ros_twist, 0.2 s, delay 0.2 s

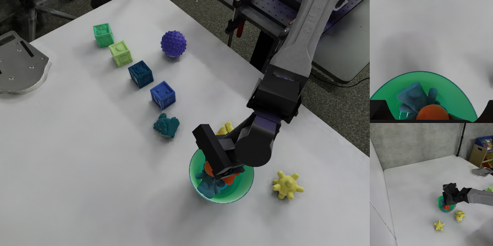R 598 181 60, 63 -19 -75, -27 -96 1, 42. Camera 756 258 627, -29 -34 -89, -75 66 -1

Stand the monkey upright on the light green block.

twist: {linear: {x: 0.007, y: 0.021, z: 0.056}, angular: {x: 0.03, y: -0.09, z: 0.03}}
gripper: {position: 0.037}
